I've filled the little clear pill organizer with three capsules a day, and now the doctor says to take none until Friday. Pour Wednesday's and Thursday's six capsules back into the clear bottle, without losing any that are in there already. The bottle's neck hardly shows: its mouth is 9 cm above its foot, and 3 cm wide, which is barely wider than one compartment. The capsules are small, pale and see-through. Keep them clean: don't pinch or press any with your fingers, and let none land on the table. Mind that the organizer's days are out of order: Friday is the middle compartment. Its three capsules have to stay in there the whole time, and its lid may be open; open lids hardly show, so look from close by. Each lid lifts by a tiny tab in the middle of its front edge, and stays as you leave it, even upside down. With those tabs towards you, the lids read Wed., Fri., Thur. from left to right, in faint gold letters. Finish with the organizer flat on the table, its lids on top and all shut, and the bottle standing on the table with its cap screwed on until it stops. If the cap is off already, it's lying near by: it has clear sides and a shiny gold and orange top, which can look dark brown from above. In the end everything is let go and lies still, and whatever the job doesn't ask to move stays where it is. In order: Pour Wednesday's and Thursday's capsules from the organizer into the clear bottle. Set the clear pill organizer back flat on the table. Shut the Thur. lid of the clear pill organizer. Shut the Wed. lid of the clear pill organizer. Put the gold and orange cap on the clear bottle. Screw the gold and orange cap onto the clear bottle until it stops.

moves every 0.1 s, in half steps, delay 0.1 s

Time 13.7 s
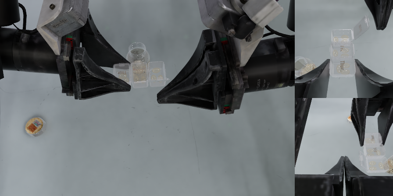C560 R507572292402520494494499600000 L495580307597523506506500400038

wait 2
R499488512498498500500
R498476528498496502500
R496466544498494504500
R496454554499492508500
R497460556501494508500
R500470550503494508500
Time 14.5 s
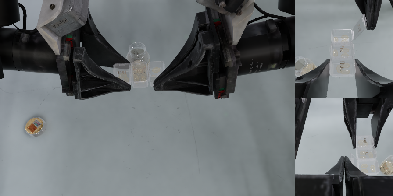C560 R506570298402519493493503600000 L495580307597523506506500400038

R499476540503494506500
R501478534503494506500
R501474532505494506500
R502474530507496507500
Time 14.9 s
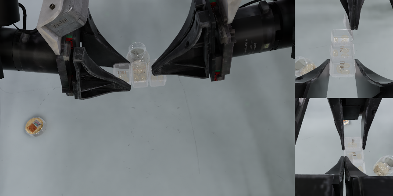C560 R505570304402518492492504600000 L495580307597523506506500400038

R502476528508496505500
R502478520508496505500
R502480520508496505500
R503484518506496504500
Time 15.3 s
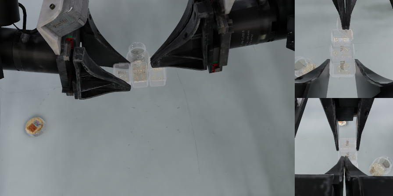C560 R505570307402517492492504600000 L495580307597523506506500400038

R505488518506496504500
R505488518508496503500
R505484516508496505500
R503480514508496505500
